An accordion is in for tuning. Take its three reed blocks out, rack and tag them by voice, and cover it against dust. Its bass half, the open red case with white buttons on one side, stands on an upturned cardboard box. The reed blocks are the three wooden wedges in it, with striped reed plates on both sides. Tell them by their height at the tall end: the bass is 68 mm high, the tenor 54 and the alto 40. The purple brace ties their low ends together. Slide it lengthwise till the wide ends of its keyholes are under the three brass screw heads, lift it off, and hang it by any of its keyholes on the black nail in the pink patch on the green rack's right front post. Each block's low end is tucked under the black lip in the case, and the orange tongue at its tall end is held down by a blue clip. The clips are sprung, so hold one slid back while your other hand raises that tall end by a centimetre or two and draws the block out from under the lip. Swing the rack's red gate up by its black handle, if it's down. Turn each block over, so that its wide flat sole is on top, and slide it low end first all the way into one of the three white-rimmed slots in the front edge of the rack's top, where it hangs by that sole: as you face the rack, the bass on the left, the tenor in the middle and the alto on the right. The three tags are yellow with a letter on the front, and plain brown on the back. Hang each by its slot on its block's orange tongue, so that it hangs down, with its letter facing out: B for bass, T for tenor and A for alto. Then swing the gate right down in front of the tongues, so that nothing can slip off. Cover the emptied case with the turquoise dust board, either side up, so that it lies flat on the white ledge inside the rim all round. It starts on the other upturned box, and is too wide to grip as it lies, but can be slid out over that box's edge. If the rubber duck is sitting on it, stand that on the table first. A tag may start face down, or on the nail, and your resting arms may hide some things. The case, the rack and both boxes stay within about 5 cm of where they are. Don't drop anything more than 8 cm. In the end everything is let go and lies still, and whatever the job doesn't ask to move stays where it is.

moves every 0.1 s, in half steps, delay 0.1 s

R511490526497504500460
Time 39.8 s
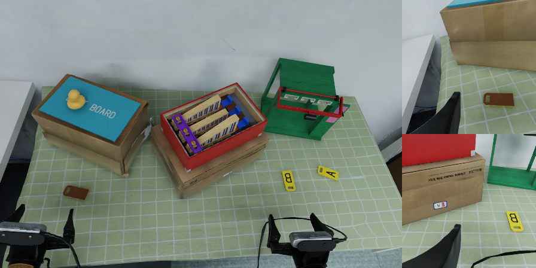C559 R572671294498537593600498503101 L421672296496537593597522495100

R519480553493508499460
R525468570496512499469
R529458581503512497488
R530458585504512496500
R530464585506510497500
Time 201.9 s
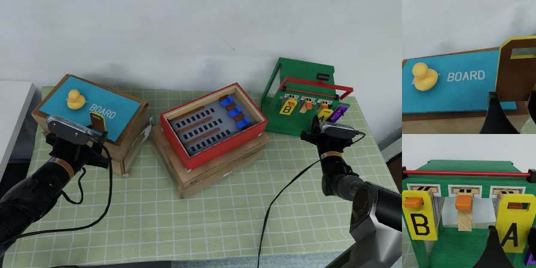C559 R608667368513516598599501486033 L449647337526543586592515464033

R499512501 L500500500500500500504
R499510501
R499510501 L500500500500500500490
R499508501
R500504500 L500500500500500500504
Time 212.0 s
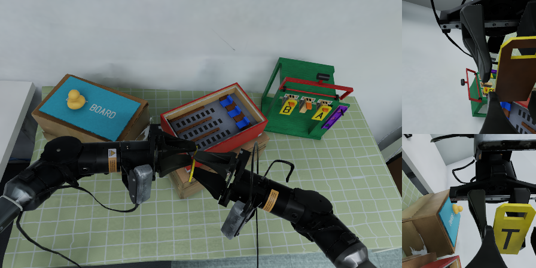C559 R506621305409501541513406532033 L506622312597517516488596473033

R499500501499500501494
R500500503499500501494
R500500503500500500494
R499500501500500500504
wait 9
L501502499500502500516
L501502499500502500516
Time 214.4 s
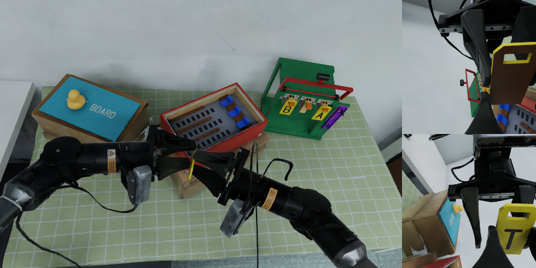C559 R506621306409501541514406532033 L503623313597517517488595473048

R539506547482522513500 L450496527488478492500
R539506547482522513500 L471498525488482492500
R546510553478526518500 L476498541485474489500
R553516563475528521500 L477500552484466488500
R546516553479524516500 L479500546485470489500
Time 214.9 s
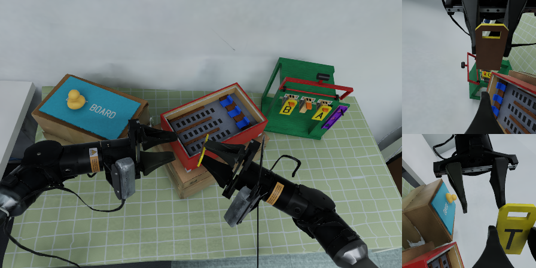C559 R513621315416497554527411538033 L496624318594515529496593465048

R549516553478524518500 L475500550485468489532
R554516556478526521500 L471502552484468488532
R549516548480522519500 L475500545485472489519
R553518549480524519500 L469504548484470491500
R560518553480526522500 L465506552483466489500
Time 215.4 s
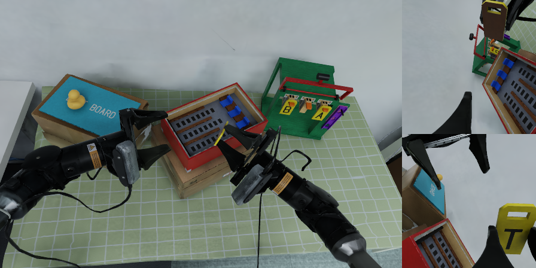C559 R523623325426495567543420542033 L492626328587514547509590457079

R553516546482524519500 L469506545484470491500
R557520547481524521500 L464508548484468491500
R564522549481526523500 L462508550483468489500
R558522543481524521500 L466508542484472491500
R561524543482524522500 L463510542483470489500
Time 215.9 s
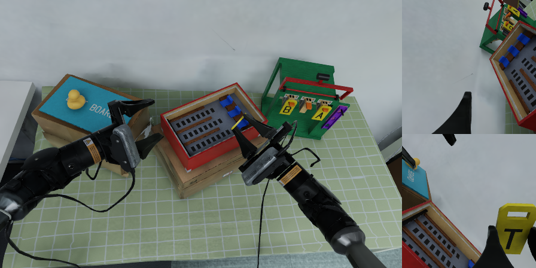C559 R533625334438495578559430542033 L485627337577515562522585452079

R567526546481526523500 L458514545480468489500
R561526540484524520500 L463514540483472489500
R564528537484524523500 L460516540481472491500
R569530540484528523500 L456514541480468489500
R564530534484524520500 L460512537484472491500
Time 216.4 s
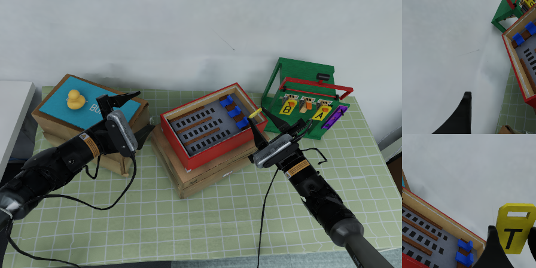C559 R546629343454496589575445536033 L477631345562521575537577448079

R566532534485524522500 L456510538483470489500
R572536537484526523500 L452506540484468488500
R565534533485524522500 L455502537485472489500
R568534530485526522500 L453504536485472489500
R572538531484528523500 L452504534484470488500
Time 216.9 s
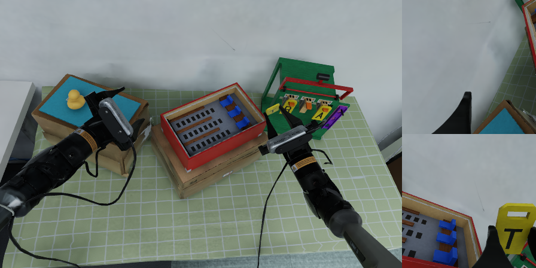C559 R558636350470501595587460528033 L468635351548527583552568448079

R568536527487524520500 L454502531485472489500
R569540529488526522500 L453504530484472488500
R572540528488526522500 L452504529484472488500
R566534526489524520500 L454504526484474488500
R569536523491526522500 L453504524483472487500
